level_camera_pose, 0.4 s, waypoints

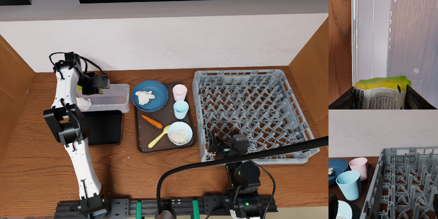R 225 649 263, -12 8 99, 99 7 12, 91. L -342 733 545, 22 92 32, 9 31 -95, 43. Camera 849, -1 87 50, 100 1 0
R556662316488508599599507512091 L414683386522592532509531405043

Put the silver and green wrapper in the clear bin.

L415695385526593525509524403036
